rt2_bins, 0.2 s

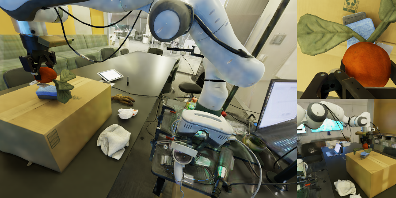R 757 211 373, 3 1 -100, -25 97 0, 65. Camera 198 564 625, 17 -84 -52, -95 -28 15

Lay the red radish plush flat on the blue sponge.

0 128 128 120 128 128 128 181
